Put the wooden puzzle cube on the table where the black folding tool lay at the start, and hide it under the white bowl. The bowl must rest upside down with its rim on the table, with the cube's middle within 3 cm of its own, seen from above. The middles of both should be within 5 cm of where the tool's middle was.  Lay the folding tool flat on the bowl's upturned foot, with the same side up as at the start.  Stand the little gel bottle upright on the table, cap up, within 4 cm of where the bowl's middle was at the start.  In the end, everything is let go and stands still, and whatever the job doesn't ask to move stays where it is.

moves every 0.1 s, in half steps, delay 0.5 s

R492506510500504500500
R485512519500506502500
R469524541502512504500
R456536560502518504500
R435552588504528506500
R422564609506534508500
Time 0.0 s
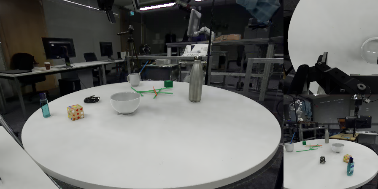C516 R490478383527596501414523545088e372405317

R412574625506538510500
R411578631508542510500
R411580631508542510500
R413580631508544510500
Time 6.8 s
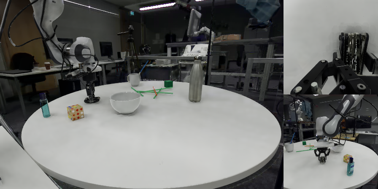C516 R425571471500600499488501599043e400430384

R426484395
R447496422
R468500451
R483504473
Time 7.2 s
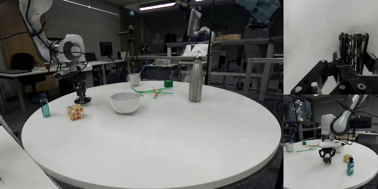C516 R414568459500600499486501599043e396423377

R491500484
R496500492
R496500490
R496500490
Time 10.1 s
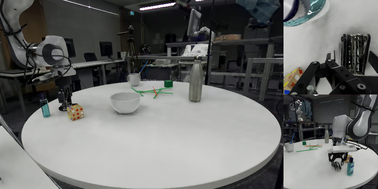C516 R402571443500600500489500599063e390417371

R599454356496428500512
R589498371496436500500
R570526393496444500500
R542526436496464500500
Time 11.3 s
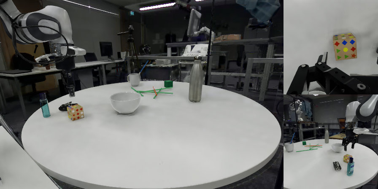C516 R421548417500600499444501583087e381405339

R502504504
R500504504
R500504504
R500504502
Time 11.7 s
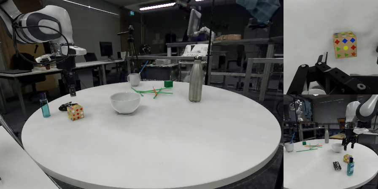C516 R422548417500600500442500582087e381405339

R502504502
hold
hold
hold
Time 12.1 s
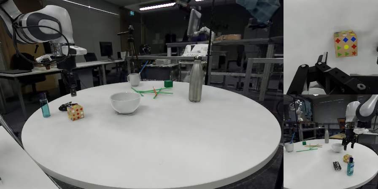C516 R422547417501600500442500581087e381405339

hold
hold
hold
hold
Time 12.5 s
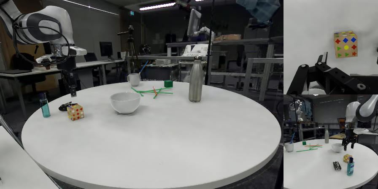C516 R422548417501600500442500581087e381405340

hold
hold
R502524498498490500500
R504550498498480500500
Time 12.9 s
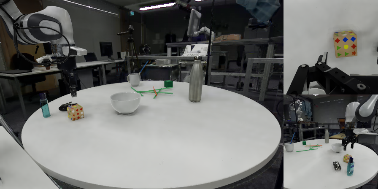C516 R422548418501600500442500581087e382405341

R506574498500476500492
R506590498500476500492
R506586496498484500494
R506576494498490500500
R508556496500492500500
R510542500
R510528502
R508520502
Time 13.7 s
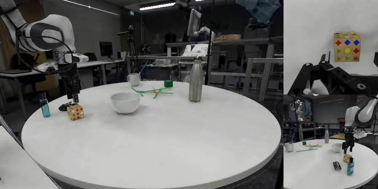C516 R422557418500600500435500576079e386407347

R508512500
R508506500
R508502500
R508500498
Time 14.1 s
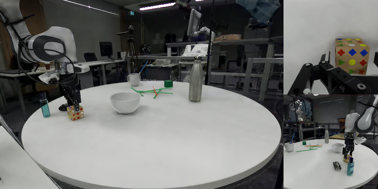C516 R422566417500600500433500574079e391410356

R506500498500498498460
R506500498500498498460
R506500498500498500460
R504500498500498500460
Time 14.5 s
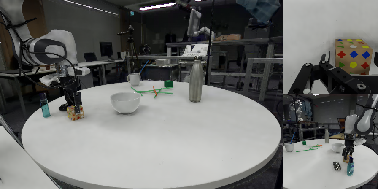C516 R422568417500600500433500574079e392411358

R502500498500498500460
R500500498500500500460
R500500500500500500460
R498500500500500500460
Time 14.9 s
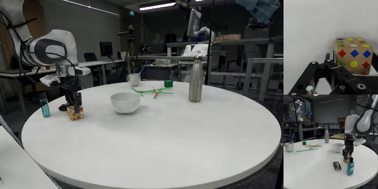C516 R423568417500600500432500574061e392411358

hold
hold
hold
hold
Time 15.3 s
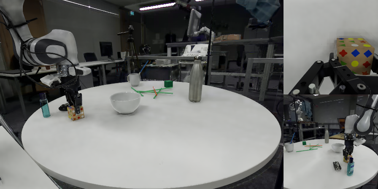C516 R424568417500600500432500573054e392411358

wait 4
R498470504
R498440508
R499404532500494500490
R500374554498488500490
R501374588498480500490
R500390614498474502490
R501426632498470502490
R503458642496468502490
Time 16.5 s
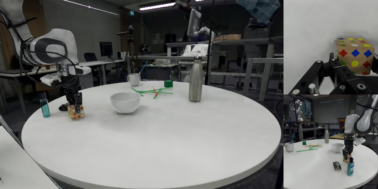C516 R424567418501600500431500573054e392411357

R505490648494468502490
R508514654492466502490
R510544652490468502490
R511564650490468502490
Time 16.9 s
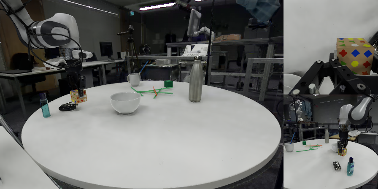C516 R424550432501600502425500566054e387408352

R512582618492476502490
R511590590492482502490
R510582554494490502490
R509568534496494502490
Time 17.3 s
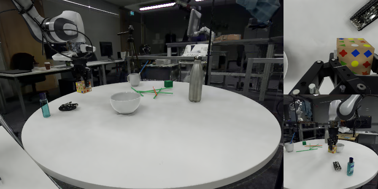C516 R424546453502600504415499552054e390412361

R507546522
R507530518
R507516514
R506508512
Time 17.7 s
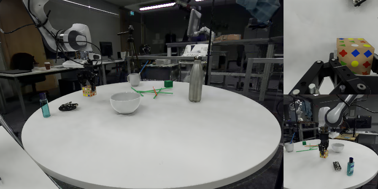C516 R425558468501600501409500542054e396422376

R506502512
R506500510
R506500510
R506500510
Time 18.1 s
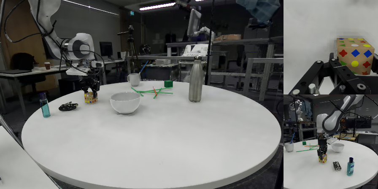C516 R425567470499600499409500541054e399428383

R506500510
R504500508
R502500506
R502500502
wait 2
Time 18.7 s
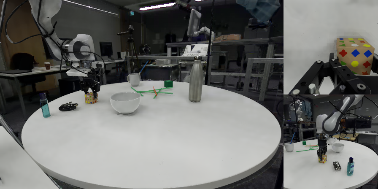C516 R425568471500600500408500540054e399429383

hold
hold
hold
hold
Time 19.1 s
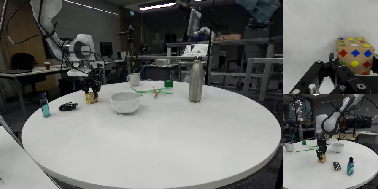C516 R426568472500600500408500540054e399429384

hold
hold
R498500498500500498520
R498500498500500498520
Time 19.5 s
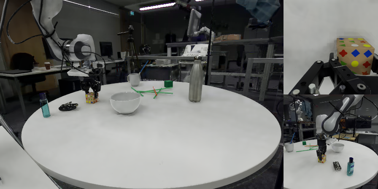C516 R426568472500600500408500540054e400429384

R498500498500500500520
R498498498500500500513
hold
R498496500
R498496500
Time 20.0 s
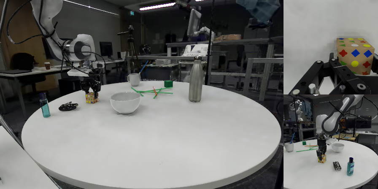C516 R426568472500600500408500540057e400429383

R498496500
R498496500
R498496500
R498496500
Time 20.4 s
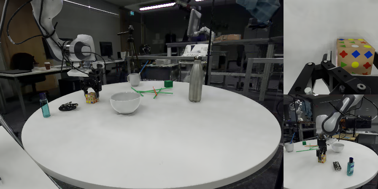C516 R426568472500600500408500540074e400430384

R498496498
R498468498
R498440498
R510394490
R519356475
R548344450494500502513
R573346427494500504513
R601378406496500506511
R620412392496498506500
R630450385496498506500
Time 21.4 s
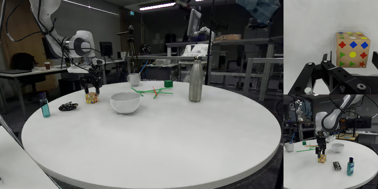C516 R427561474502600502408501540074e399426380

R632474385496498508500
R630490387496498508500
R628496391496496508500
R628500395496496508500
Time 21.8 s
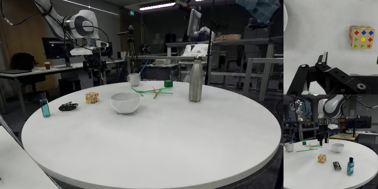C516 R439539468503600502409502541087e397418370

R628500399498496508500
R631504403498496508500
R633508409498496508500
R616520430498496508500
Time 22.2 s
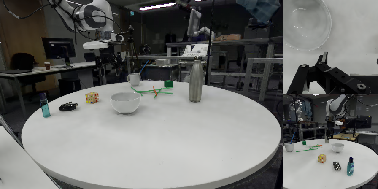C516 R462534452504600501409503542087e400415362

R598532446500496510500
R559530474500496510500
R530522495500496508500
R512512508500496508500
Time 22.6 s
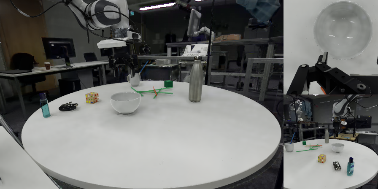C516 R482534436504600500409504542087e405415359

R502504512500496508500
R500502510500498506500
R498502508500498508500
R500504506500498506500
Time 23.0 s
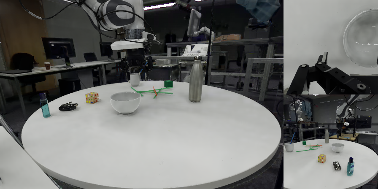C516 R496537426503600500409503541087e411418359

R500504504
R502504502
hold
hold
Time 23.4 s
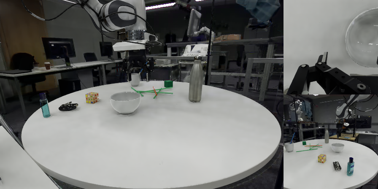C516 R497537426503600500409502541087e412419359

hold
R500498496
R500498496
hold
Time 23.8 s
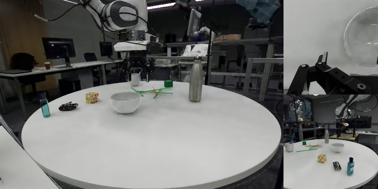C516 R497538427500600500408500540087e413419360

hold
hold
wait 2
R498524492502500508468
R499550486507500516468
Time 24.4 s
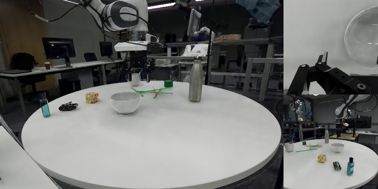C516 R497538427500600500408500540087e413420360

R499578482509500520460
R505598480509500520466
R506596488507500514476
R506584500504500508486
R509562514
R509546520506500498500
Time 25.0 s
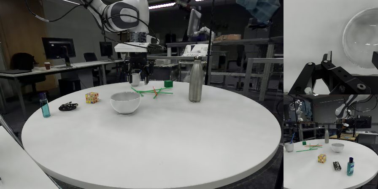C516 R497539427497600501408497540074e414420361

R511534520506500496500
R513526516506500496500
R512520514506502496500
R512514512506502496500
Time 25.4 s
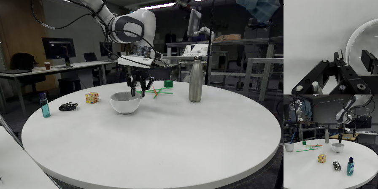C516 R495553422487599502409488540039e420425363

R512512512506502498500
R512510512506502498500
R512510512506502498460
R512510512506500498460
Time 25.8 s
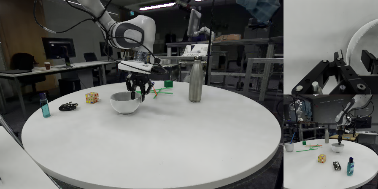C516 R495557423487599502409487540039e422427364

R510510508504500498464
R508508506502500498474
R504504504502500498484
R502500502500500498493
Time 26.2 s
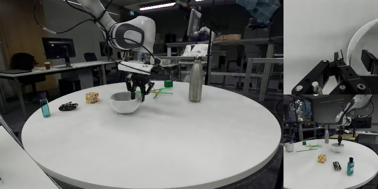C516 R495558423487599503409487540038e422427364

R502500502500500498493
R500502500500500500493
hold
hold
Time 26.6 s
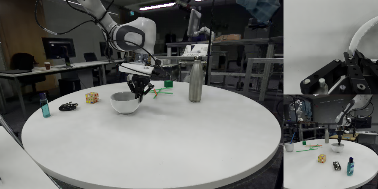C516 R496559424488599505409487540007e423428364

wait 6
R498472502
R494442504
R475406517
R455370530
R429366539
R411374541
R403394538494502502493
R420426515492502502493
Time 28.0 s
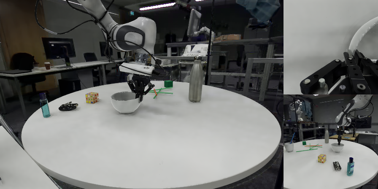C516 R497558425489599506409487540007e423427364

R420446509492502502493
R418454511492502500493
R411456519492504500493
R424456511492504500493
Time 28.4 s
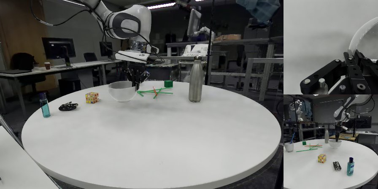C516 R491545434489599508409487538007e418423363

R422458515492502498493
R421460517492502498493
R415462523494502498493
R430464513494504498493
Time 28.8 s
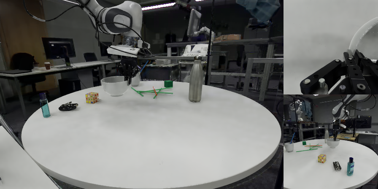C516 R482541441488599508409486538007e413420363

R429466517494504496493
R429466519494504496493
R421468527496502496493
R437468516496502496493
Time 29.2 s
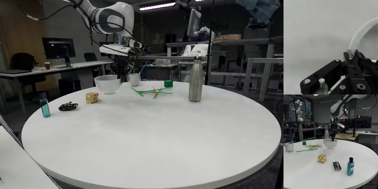C516 R472540447487599507409486538007e409419364

R435470518496502494493
R433470522496504494493
R427472529496504494493
R443472518496504494493
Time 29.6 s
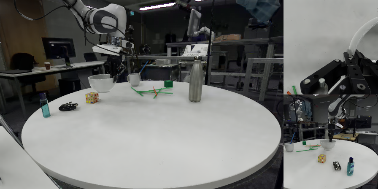C516 R462540454486599506409485539007e407419365

R447478516498504494493
R456484512498504494493
R462488509498504494493
R472498503496502494493
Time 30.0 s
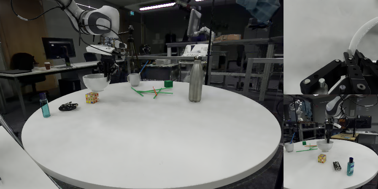C516 R452540460486599506409485538007e405419367

R484506497496502494493
R494510492496502494493
R500506490498504494493
R500502490498504494493
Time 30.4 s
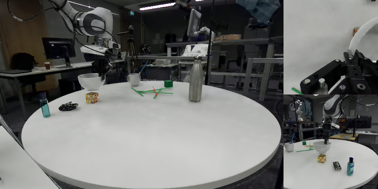C516 R444540465486599506409485539007e403419369

R500498490498502494493
R500496490496502494493
R498496490496502494493
R498496490498502494493
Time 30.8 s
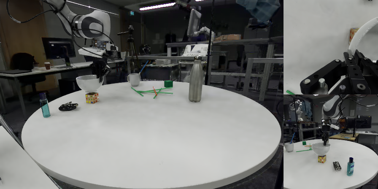C516 R441543466486599506409485539007e402420370

R498496490498502494493
R498496490498502494493
R498496488496502494493
R498496488496502494493
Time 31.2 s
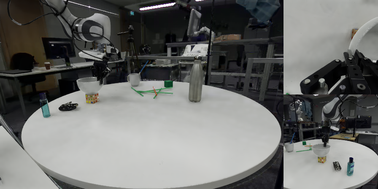C516 R442546466486599506409485539007e403421371

R498496488496502496493
R498496488
R498496488
R500496488
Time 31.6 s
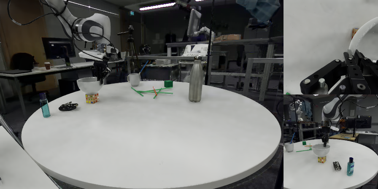C516 R442546467487599506409485539007e403421371

R500496490
R500498490
R500498492
R500496496
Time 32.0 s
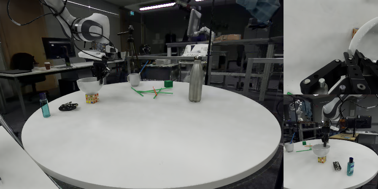C516 R441545467488599506409487540007e403420371

R500496498
hold
hold
hold
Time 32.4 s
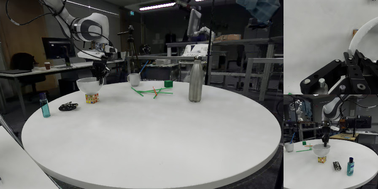C516 R441545466489599505409488540007e402420371

hold
hold
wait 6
R500498504
R502498504
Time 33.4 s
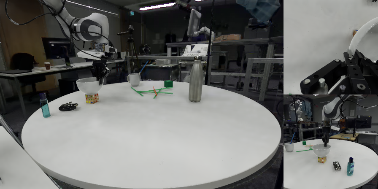C516 R441545465489599505409488540007e402420370

R502498504502500500520
R502498504502500500520
R502498504502500500519
R500504500500500500510
R498508498
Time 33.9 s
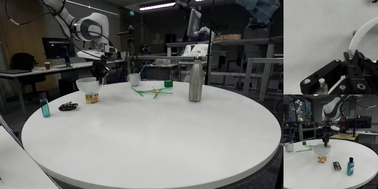C516 R441545465488599504409488540007e402420370

R498510498
R498510498
R498510498
R498510500
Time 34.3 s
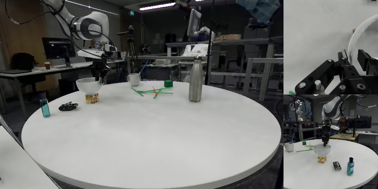C516 R442544465489599505409488540027e402420370

R500508500
R500506502
R506476498500504502500
R512446496498506506500
R522432491491522522540
R530424487483538539540
R532442489478552551540
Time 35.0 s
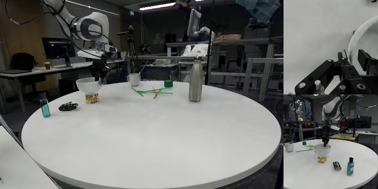C516 R441545465489599504409488540027e402420370

R534466495476558555540
R530496505474560559539
R526516513474560561529
R523526519472560561520
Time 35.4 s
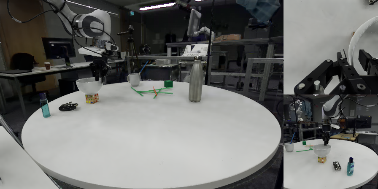C516 R442542464486599502410487542030e402419370

R523528523472560561511
R519528525472560561500
R517528525472560561500
R513532526472560561500
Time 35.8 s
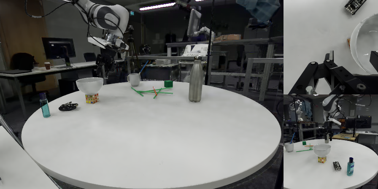C516 R447534458459591497432472568072e410424371

R511538526472560561500
R505544526470560563500
R501550526470560563500
R489560532470560563500
